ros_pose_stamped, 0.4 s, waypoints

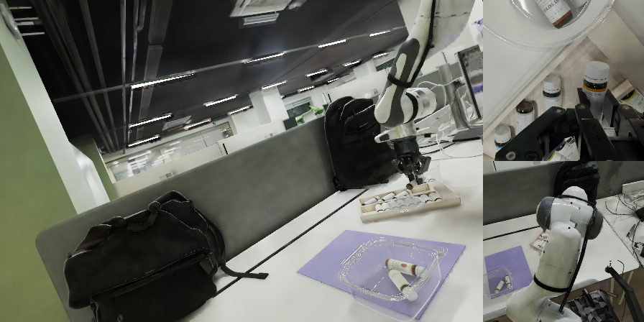R 554 -287 62, 1 8 -100, -98 18 0, 22. Camera 63 607 411, 88 -46 -6, -45 -81 -37
pose: {position: {x: 0.5536, y: -0.2867, z: 0.0615}, orientation: {x: -0.639, y: 0.768, z: 0.027, w: 0.029}}
gripper: {position: 0.0218}

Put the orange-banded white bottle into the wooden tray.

pose: {position: {x: 0.5590, y: -0.2893, z: 0.0566}, orientation: {x: -0.634, y: 0.773, z: 0.019, w: 0.020}}
gripper: {position: 0.0000}
